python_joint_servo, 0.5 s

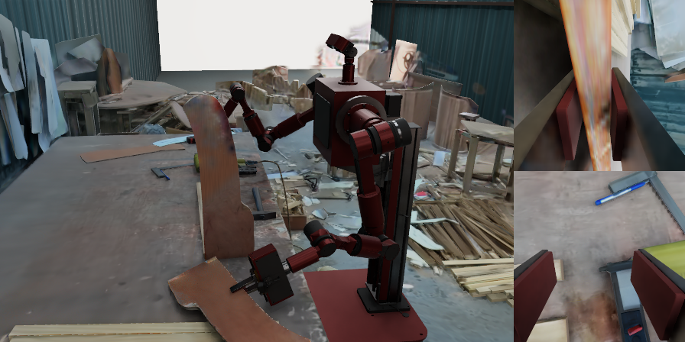R joints 142 -63 -91 -104 27 119 11, 543 -448 189, 57 -4 -82, -7 -100 0, 52. L joints -74 -99 69 -130 -14 42 -67, 456 592 67, 93 19 -32, 33 -3 94, 14. Camera 510 1716 836, -9 -93 -34, -100 10 0
right.servo_j([2.470, -1.096, -1.593, -1.819, 0.479, 2.085, 0.189])
right.gripper.move(0.052)
left.servo_j([-1.298, -1.736, 1.208, -2.267, -0.247, 0.738, -1.176])
left.gripper.move(0.014)

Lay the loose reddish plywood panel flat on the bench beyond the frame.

right.gripper.move(0.050)
left.servo_j([-1.331, -1.738, 1.204, -2.333, -0.220, 0.831, -1.201])
left.gripper.move(0.000)
